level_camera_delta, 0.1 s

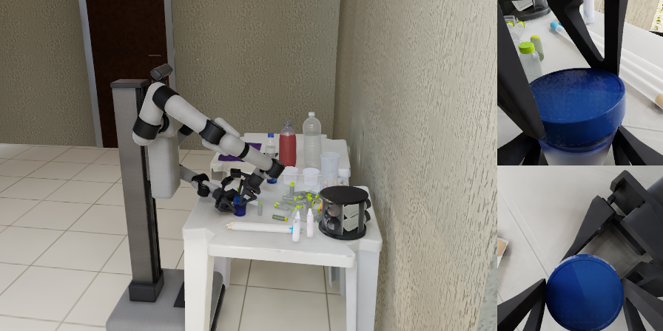R -34 762 1677, -58 82 2, -12 -10 99, 59. L -41 807 1683, 72 25 -65, -67 1 -74, 54. Camera 832, 0 34 94, 100 0 0

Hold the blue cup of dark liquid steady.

R495499502499500498494 L500500500500500500458
